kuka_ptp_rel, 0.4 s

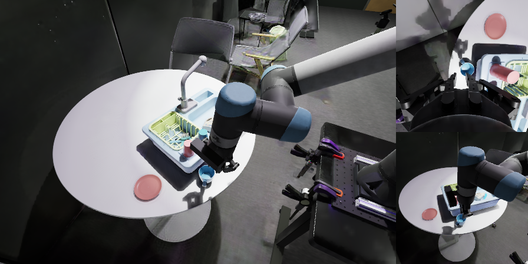R joints -166 -71 104 -128 -93 -59, 540 261 125, 10 -3 -99, 95 -29 11, 25. Camera 436 586 658, 30 -60 -74, -89 -45 0

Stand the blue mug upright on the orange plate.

PTP_REL {A1 -0.15, A2 1.74, A3 1.13, A4 -2.88, A5 0.01, A6 -0.15}
GRIP(24.7)
